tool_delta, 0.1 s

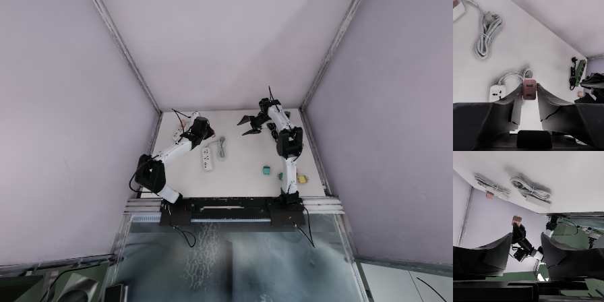R 71 775 604, -71 70 -7, 37 29 -88, 62. L -132 778 595, 11 58 81, 86 -46 21, 26. Camera 958, -3 86 50, 100 4 0

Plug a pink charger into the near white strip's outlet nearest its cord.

R569522453510521457501 L550446538498489536484
